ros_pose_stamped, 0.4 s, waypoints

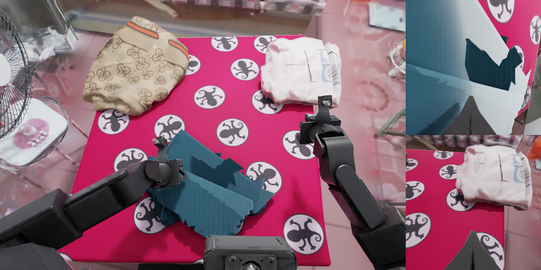R 492 -244 185, 84 6 -54, 10 -99 4, 0. L 340 115 91, 26 -55 -79, 0 -82 57, 0. Camera 85 44 849, 46 2 -89, 3 -100 -1
right_pose: {position: {x: 0.4920, y: -0.2443, z: 0.1849}, orientation: {x: -0.875, y: -0.053, z: -0.480, w: 0.006}}
right_gripper: {position: 0.0000}
left_pose: {position: {x: 0.3397, y: 0.1145, z: 0.0914}, orientation: {x: 0.946, y: 0.040, z: 0.125, w: 0.297}}
left_gripper: {position: 0.0000}

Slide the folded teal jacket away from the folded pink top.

right_pose: {position: {x: 0.5313, y: -0.2587, z: 0.1878}, orientation: {x: -0.873, y: -0.001, z: -0.488, w: -0.007}}
left_pose: {position: {x: 0.3398, y: 0.1147, z: 0.0915}, orientation: {x: 0.946, y: 0.040, z: 0.125, w: 0.297}}
